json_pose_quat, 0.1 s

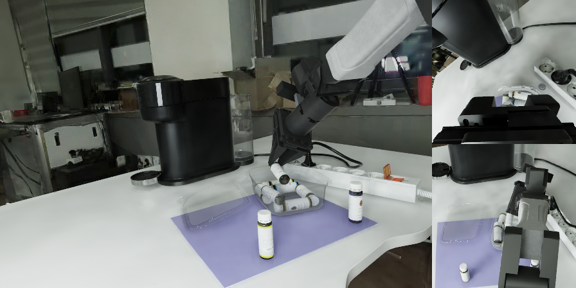R 589 -106 88, 74 13 -66, -21 -89 -41, 18. Camera 71 313 294, 87 -45 -22, -47 -88 -9
{"arm": {"position": [0.589, -0.106, 0.088], "rotation": [0.150, -0.891, 0.182, -0.387], "gripper": 0.018}}

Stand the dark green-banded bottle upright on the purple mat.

{"arm": {"position": [0.594, -0.109, 0.138], "rotation": [0.144, -0.882, 0.173, -0.415], "gripper": 0.005}}
